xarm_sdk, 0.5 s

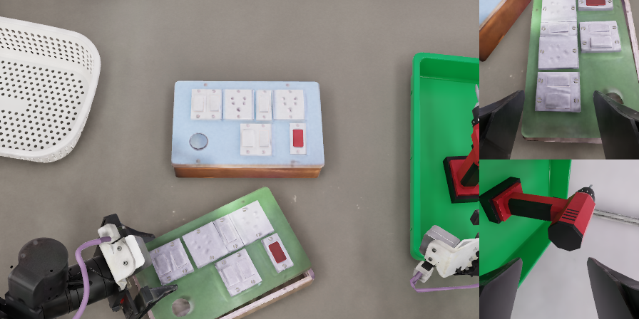R 279 -394 148, 92 8 -38, 38 2 93, 75. L 205 105 82, 44 -83 -33, -89 -46 -3, 79. Camera -4 0 962, 39 -1 -92, 1 -100 2
right.set_servo_cartesian([279.3, -394.4, 147.5, 112.1, -0.9, 94.7])
right.set_gripper_position(733)
left.set_servo_cartesian([204.8, 105.1, 82.2, -175.6, -70.5, -67.0])
left.set_gripper_position(774)

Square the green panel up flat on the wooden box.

right.set_servo_cartesian([279.3, -397.8, 147.8, 111.8, -0.1, 93.8])
right.set_gripper_position(726)
left.set_servo_cartesian([211.4, 104.3, 89.3, -170.3, -71.7, -71.5])
left.set_gripper_position(778)
